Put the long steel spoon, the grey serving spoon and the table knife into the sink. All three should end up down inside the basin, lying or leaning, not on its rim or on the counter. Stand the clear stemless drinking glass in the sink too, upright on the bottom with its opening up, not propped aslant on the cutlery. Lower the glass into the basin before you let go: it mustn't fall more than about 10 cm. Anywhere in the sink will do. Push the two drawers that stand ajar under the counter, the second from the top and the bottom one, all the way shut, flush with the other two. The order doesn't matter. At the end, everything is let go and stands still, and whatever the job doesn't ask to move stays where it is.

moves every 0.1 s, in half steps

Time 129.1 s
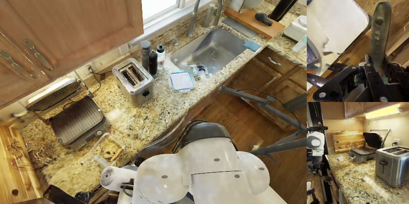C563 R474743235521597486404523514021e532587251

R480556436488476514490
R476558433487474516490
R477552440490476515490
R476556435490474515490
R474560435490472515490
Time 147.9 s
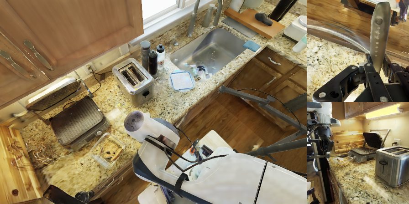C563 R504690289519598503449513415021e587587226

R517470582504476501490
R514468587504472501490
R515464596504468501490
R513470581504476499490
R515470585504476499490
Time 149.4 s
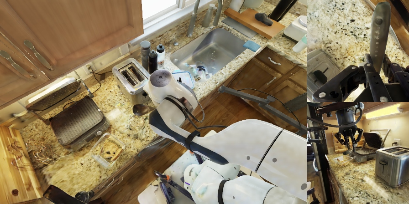C563 R514677331507598516499516401021e585585233

R524488591503476494490
R530490592503478494490
R533490594503478494490
R540490604505476495490
R534494591503482492490
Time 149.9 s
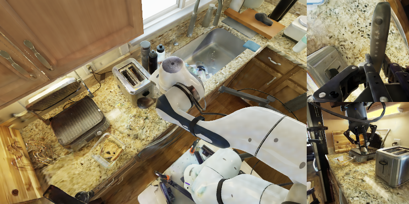C563 R520674346502598519514518403021e584584237

R538496591503482492490
R542498594503480492490
R549500601505478493490
R543500588503482492490
R547502587503482492490
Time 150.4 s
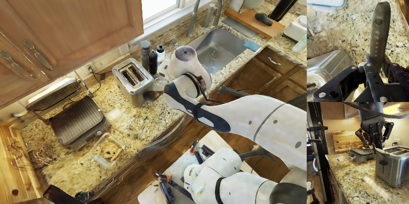C563 R526673358498598521526521406021e583583242

R549504589504482490490
R552504595503480492490
R542506582503484492490
R541508584503484494490
R537510585501482494490
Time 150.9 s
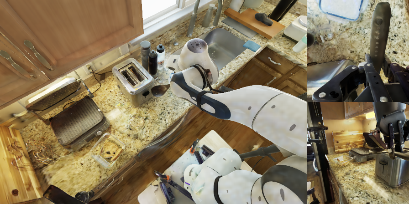C563 R536673371497597525538524411021e581582247

R540510591501478496490
R530510578499484496490
R533512582499484496490
R533516586501484496490
R537518595501480496490
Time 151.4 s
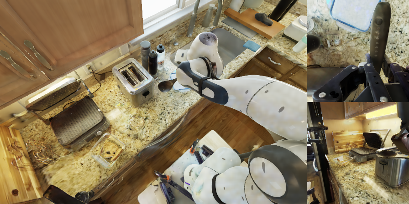C563 R545675384492596526550526418021e577582255

R533516582501486496490
R535518585501488494490
R534518589501490494490
R539520595503490494490
R533518584503492492490
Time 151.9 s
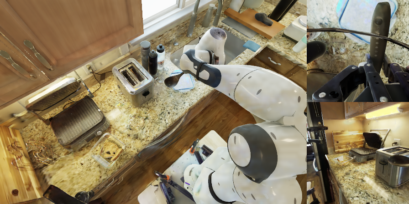C563 R554677397487595527556529423021e569582265

R537522587506500491490
R536524589506508491490
R541526596507512493490
R539524583505512493490
R543528584505512493490
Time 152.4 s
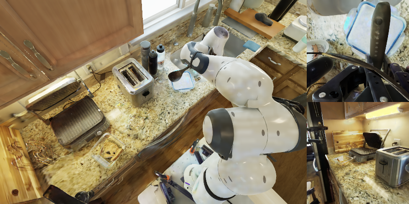C563 R561681409488594532553533422021e558585275

R543530588505512493490
R544532594507512495490
R535528583505510495490
R535534585505510495490
R534538589505512497490
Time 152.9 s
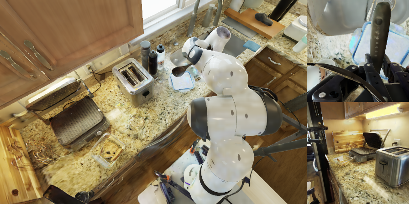C563 R570686421490592537546537419021e551591287

R535540595507512497490
R529536582505508497490
R531540584505508497490
R530540588507510497490
R533542596506510499490
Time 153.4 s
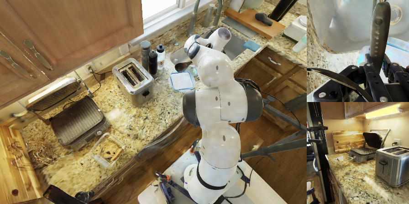C563 R578691433492591542539541418021e549598298

R527538583504508499490
R529542586504508499490
R528546590506508499490
R529548596508510499490
R523544583506508499490
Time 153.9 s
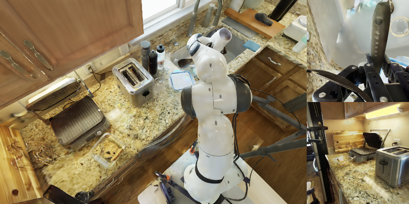C563 R586697445495589546533545417021e551608308

R525548585506508499490
R525550587506510501490
R527552596508512501490
R519548582506510501490
R520560580506512501490
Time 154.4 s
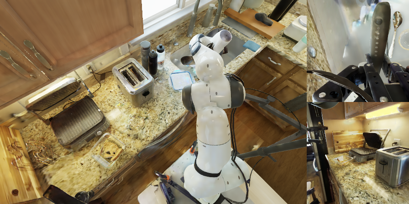C563 R594703457497586550528549417021e554619317

R516570577508514501490
R517580582508518501490
R508568566506514503490
R505580558501506496490
R500588551497500491490
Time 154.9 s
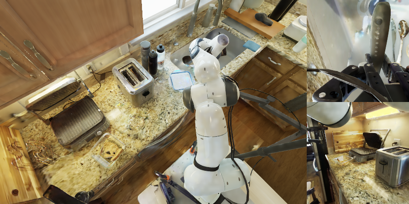C563 R600713465502585553523551417021e558631324

R499588546496498489490
R494600536494498485490
R494608527493496483490
R491604519493496483490
R488608510491496480490
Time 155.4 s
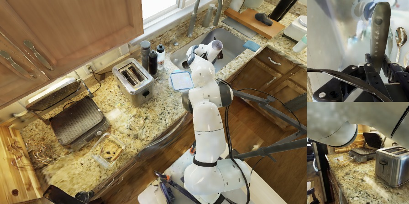C563 R602728468507586551529547417021e560644328

R487608504491496480490
R486600502491496480490
R484604499491496478490
R480606499490494476490
R478600498490494476490
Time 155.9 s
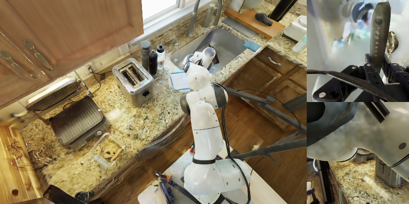C563 R603743466513587547535540416021e559653330

R476598500491492482490
R477592502490490486490
R479570505493492491490
R483564507493492495490
R483560507492492497490
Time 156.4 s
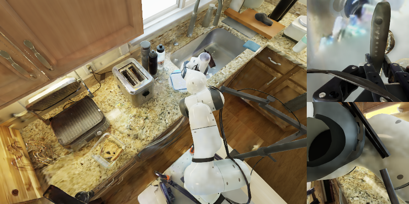C563 R602756465516588544541535416021e560662331

R481560505490490498490
R477554502490492498490
R475552502490492500490
R473550502490492500490
R471548501490490500490
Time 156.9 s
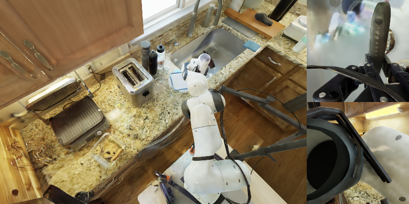C563 R602761466514589542544533416021e564668330

R473548502492490501490
R474550500492490501490
R474550498490490498490
R472548498490490498490
R472542498492492499490
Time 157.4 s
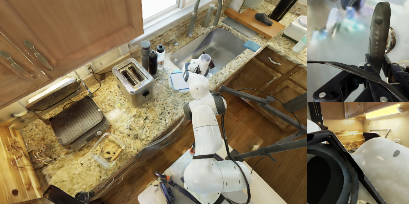C563 R602764467512591541546532417021e568674330

R472536498494494499490
R475532494494496497516
R473530494492496497516
R473530492492496497516
R473530492492498499510
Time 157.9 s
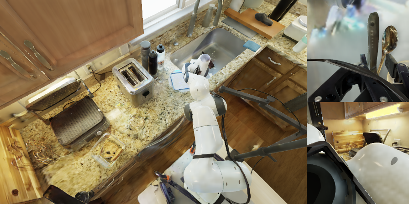C563 R601766467511591540548530418036e569676329

R479526495
R484520497
R492510501
R500500500e502496500
R504494501e500488502
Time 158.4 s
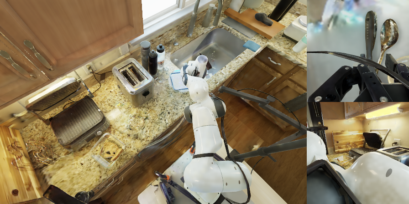C563 R599770466512592538548528417036e570680328

R502492500
R500492502
R496494499
R494496499e487482504
R494498497
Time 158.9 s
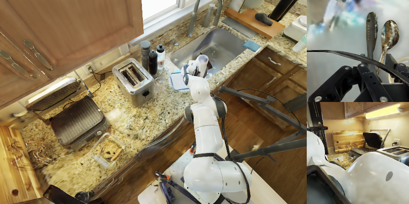C563 R599768467511591539548529417036e571680328

R499500496
R503502494
R505504495
R503502496
Re489490502
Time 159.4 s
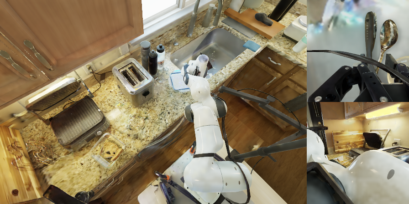C563 R599769466511592538547529417036e570679329

hold
R496500501
hold
hold
hold
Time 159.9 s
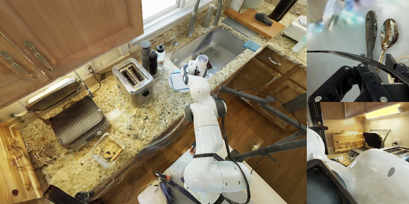C563 R598769466511592538548529417036e569678329

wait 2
R508476501507508497500
R512452504511516494500
R510428502511520496506
R502410498508522501506
R498384500506520511518
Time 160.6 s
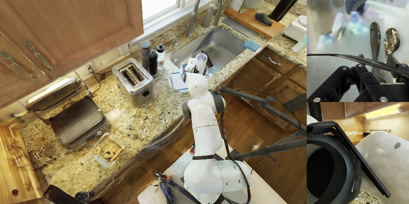C563 R600759469517588544543533416042e565669330

R500366502507518519513
R503356505506516523523
R501354504506514525513
R493358503506512527522
R487360504506512527512
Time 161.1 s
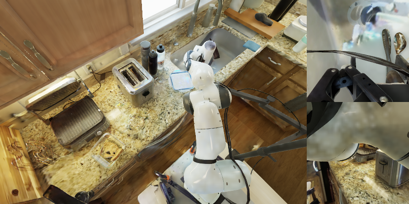C563 R602730472513587548531543415070e563650330

R487362506506510527522
R488362510506510527513e523426481
R491406507504508523511e522450487
R496450501501504516500
R500488498499502508500
